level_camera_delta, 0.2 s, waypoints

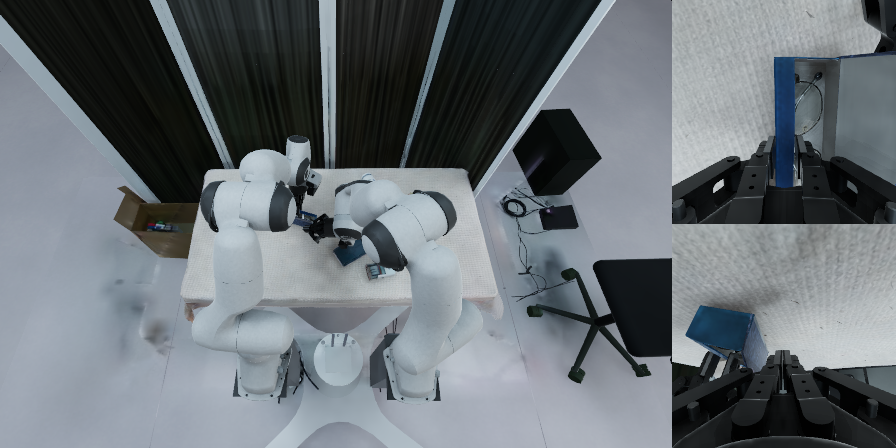R -85 1190 625, -79 56 25, -30 -1 -95, 1. L -129 1206 724, -6 96 -28, -30 -28 -91, 18. Camera 1255, 2 88 48, 100 -2 0

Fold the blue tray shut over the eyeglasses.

R497506506502500502499 L496506506503500502514
